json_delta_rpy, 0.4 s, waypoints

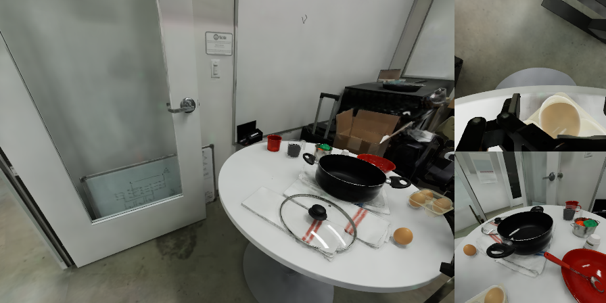R 260 -246 33, 2 1 -100, -45 89 0, 84. Camera 338 711 516, 72 -52 -46, -58 -81 1

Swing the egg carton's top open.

{"arm": {"position": {"x": 4.0, "y": -5.5, "z": -3.2}, "rotation": {"roll": -0.9, "pitch": -0.8, "yaw": 0.6}, "grip": 1.00}}
